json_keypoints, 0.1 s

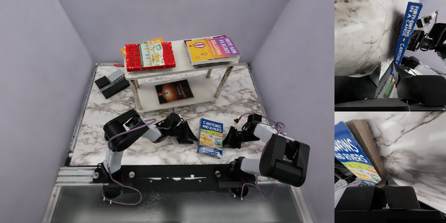R 151 -266 12, 19 50 -84, -32 -78 -54, 0. L 176 -108 25, 6 -87 -49, 7 -49 87, 37. Camera -110 43 851, 49 -1 -87, -1 -100 0
{"right": {"points": [127.8, -326.5, 113.4, 154.2, -258.3, 17.8, 147.8, -273.9, 7.0]}, "left": {"points": [168.1, -3.8, 84.2, 177.7, -122.0, 50.3, 173.7, -94.2, 0.5]}}

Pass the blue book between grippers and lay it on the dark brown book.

{"right": {"points": [129.7, -323.7, 113.0, 156.6, -252.3, 19.8, 150.5, -267.6, 8.5]}, "left": {"points": [161.1, -21.2, 104.5, 171.4, -145.1, 108.3, 169.2, -129.8, 44.4]}}
